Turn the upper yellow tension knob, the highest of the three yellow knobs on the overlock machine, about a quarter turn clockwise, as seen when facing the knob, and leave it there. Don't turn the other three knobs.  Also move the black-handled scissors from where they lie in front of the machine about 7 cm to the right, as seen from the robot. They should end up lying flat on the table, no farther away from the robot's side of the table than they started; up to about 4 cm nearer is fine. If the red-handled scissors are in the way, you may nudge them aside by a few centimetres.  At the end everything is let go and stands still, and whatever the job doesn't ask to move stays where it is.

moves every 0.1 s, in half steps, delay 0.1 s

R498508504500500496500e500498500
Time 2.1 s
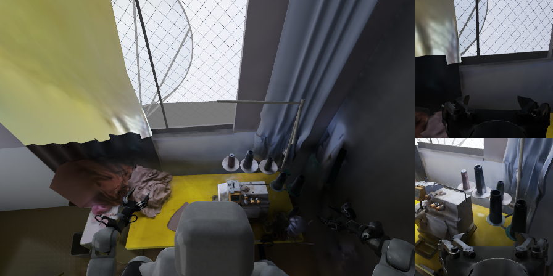C548 R636743350461557573588499548090e614722223 L409744379522527594597500477089e395752226

R489528513497496488500e502492498
R474554524494492476500e504484498
R457574538493486464500e508478497
R433584544495480458500e510472497
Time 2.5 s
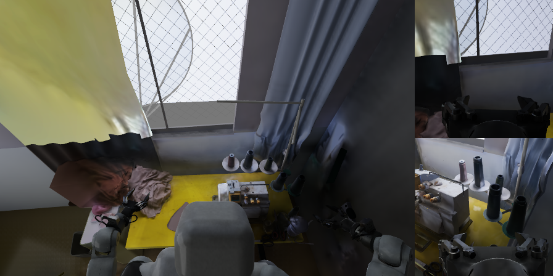C548 R635750354467563571586489550090e614720222 L409744379522527594597500477089e395752226

R406586548501472458500e510466497
R373578545507466459500e510462497
R343566539513462465500e510460499
R316546527518460474500e510460501
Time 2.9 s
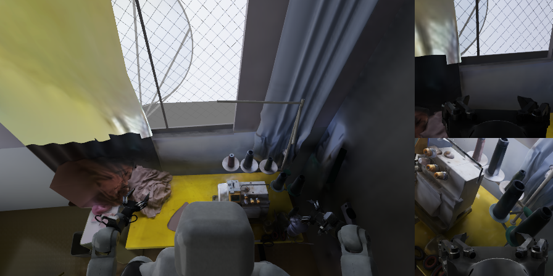C548 R617764364475568569568461562090e616714222 L409744379522527594597500477089e395752226

R296528513521458484500e510462503
R293506497523460492500e510466503
R300488484524464502500e508470503
R327478476521472506500e506474503
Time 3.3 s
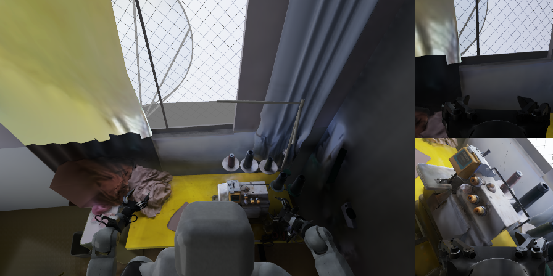C548 R579767368464559573545443569090e618707222 L409744379522527594597500477089e395752226

R367478475515480507500e506480503
R418484479508486505500e504488504
R465496489502494504500e502494502
R492502497
